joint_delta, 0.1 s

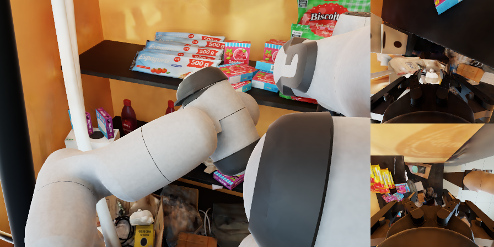R joints 0 -40 1 -153 0 113 46, 332 -215 771, 0 0 -100, -100 0 0, 85. L joints -58 63 51 -123 -46 148 -47, 511 303 416, -8 42 -90, 41 -81 -41, 54. Camera -328 -134 1264, 78 29 -55, 35 -94 0

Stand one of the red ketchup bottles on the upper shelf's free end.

L495502504498398537492501
